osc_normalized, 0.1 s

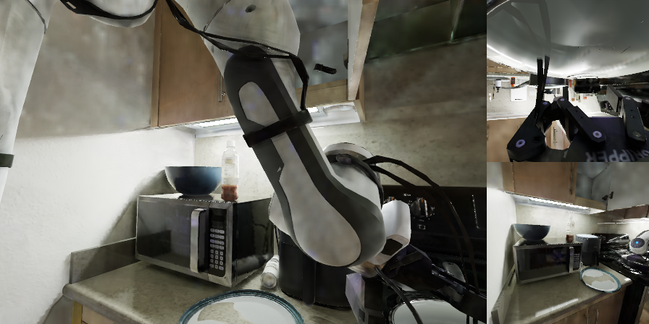R 429 -463 178, 20 -89 -42, 97 22 -1, 61. Camera -30 -286 359, 90 43 7, 43 -90 1

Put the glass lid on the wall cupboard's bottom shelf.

[-0.003, -0.002, -0.002, -0.001, -0.003, -0.004, 0.53]
